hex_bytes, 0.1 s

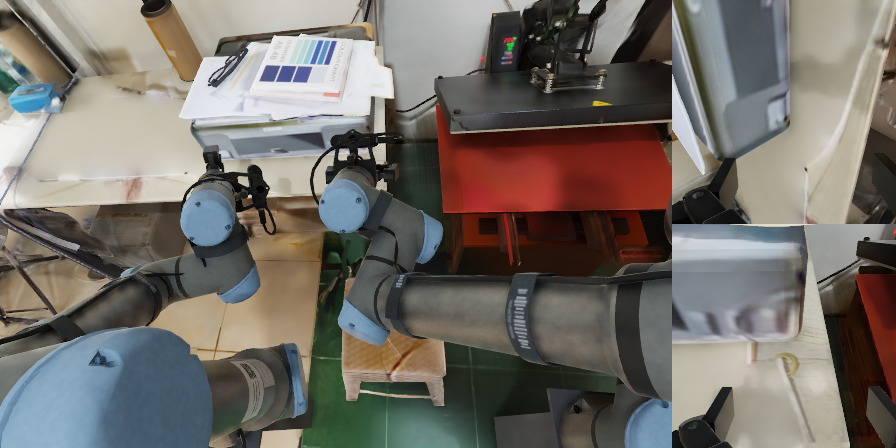R -34 666 512, 9 65 75, 100 -2 -9, 88. L -356 623 489, -31 60 73, -3 77 -64, 88. Camera 936, -13 87 48, 99 15 0

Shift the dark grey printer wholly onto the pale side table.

7FE8147BC800800800011800800800800800800000
